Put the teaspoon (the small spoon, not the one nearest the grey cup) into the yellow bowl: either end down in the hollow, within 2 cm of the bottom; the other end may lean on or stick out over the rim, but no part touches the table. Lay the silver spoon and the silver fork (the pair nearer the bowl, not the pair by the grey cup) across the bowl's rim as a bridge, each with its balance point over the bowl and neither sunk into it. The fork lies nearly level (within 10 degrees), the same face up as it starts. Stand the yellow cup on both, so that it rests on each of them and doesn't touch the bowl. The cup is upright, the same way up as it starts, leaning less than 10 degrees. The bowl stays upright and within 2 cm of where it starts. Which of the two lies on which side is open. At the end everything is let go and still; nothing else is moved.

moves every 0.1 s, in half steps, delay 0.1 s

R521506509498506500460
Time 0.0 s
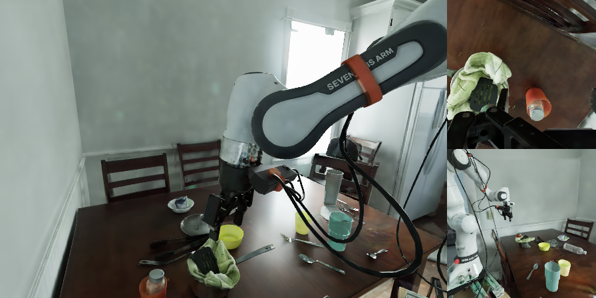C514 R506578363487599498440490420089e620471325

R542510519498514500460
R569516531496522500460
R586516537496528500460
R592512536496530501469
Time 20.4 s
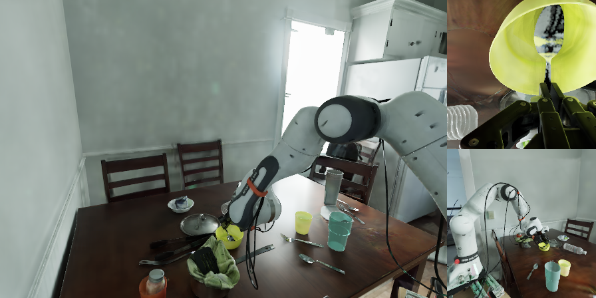C514 R507640468466585540422499437009e578511383

R493506509505500505492
R493506507503500504492
R495506505
R498504504
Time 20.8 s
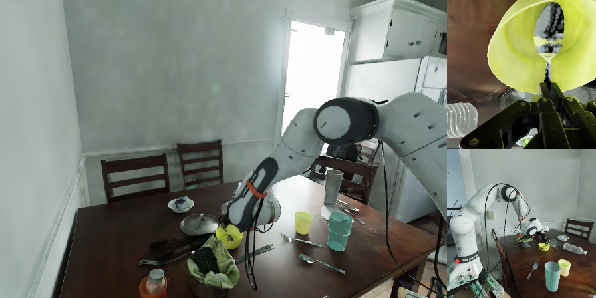C514 R506641469465584541422498437009e578512383

hold
hold
hold
hold
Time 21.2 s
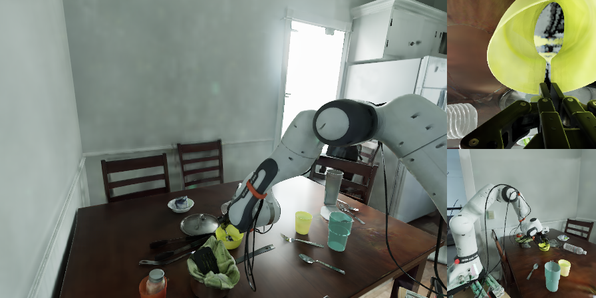C514 R506641470464584541422498437009e578513384

hold
hold
hold
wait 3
R502498498500500500514
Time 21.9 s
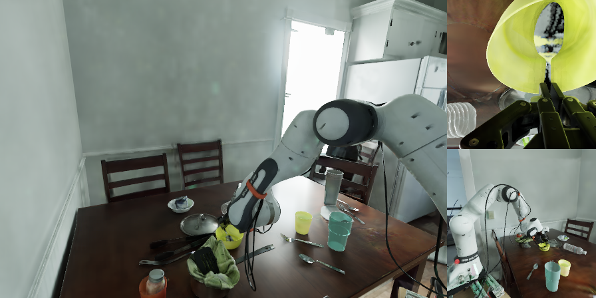C514 R506641470464584541422498437009e578513384

R502498498500500500512
R502498498500500500512
hold
hold
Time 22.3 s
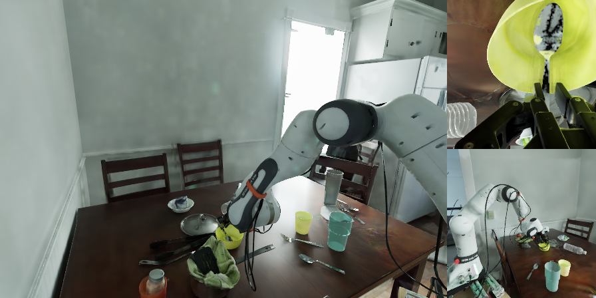C514 R506641470464584541422498437021e578513384

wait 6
R512480487
R521460478
R544450471497496494514
R565444468492492487514
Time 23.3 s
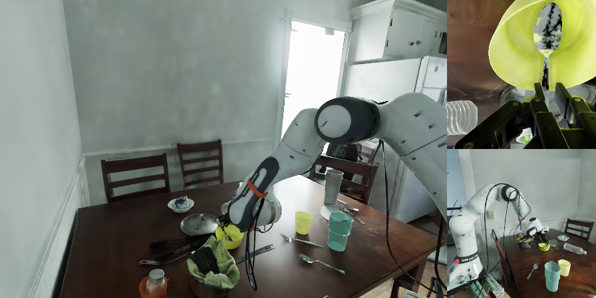C514 R507638468464583542423498437023e580509383

R586460472485488476512
R600478476478482469500
R605494483474480463500
R610504492475478461500
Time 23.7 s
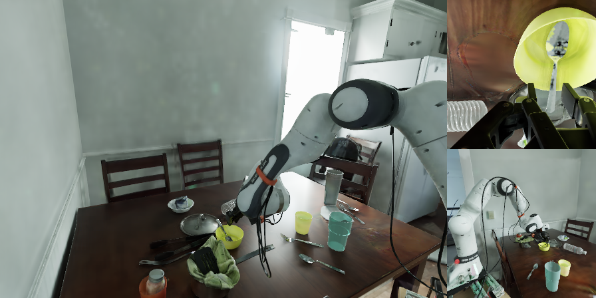C514 R519633466471590533427501432035e586501380

R611508496475478461500
R609510498477478461500
R607510501477478459500
R604508507479478459500
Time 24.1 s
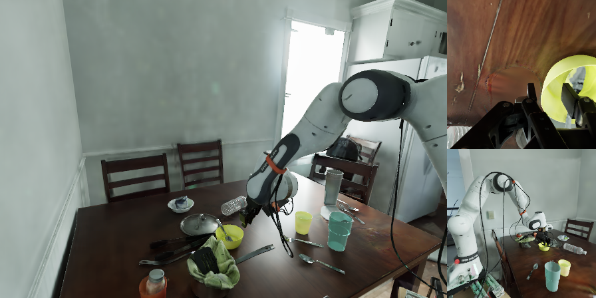C514 R534635464485597518436505424035e591497379

R601508513479478459500
R601506517479478459500
R604506519479478459500
R606508521479478459500
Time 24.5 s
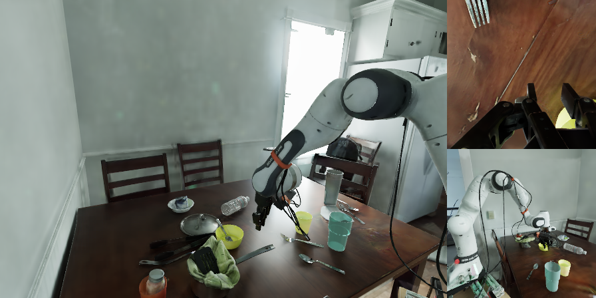C514 R549636463501600506446506416035e592497380

R606510525479478457500
R605512527479480457500
R605516529481480457500
R605518531481478457500
